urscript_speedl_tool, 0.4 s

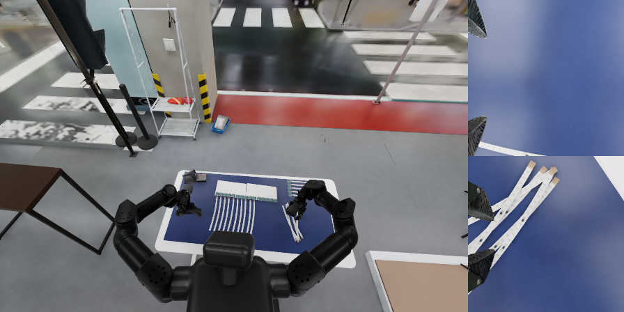R 351 1257 551, -10 99 -11, -75 0 66, 39. L -294 1247 541, 0 100 0, 100 0 -3, 95. Camera 1308, -1 76 65, 100 2 0

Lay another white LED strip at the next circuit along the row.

speedl(in_tool([-0.049, -0.081, 0.003, 0.15, 0.01, -1.03]), a=5) # right
rq_move(147) # right
speedl(in_tool([0.000, 0.000, 0.000, 0.00, 0.00, 0.00]), a=5) # left
rq_move(0) # left
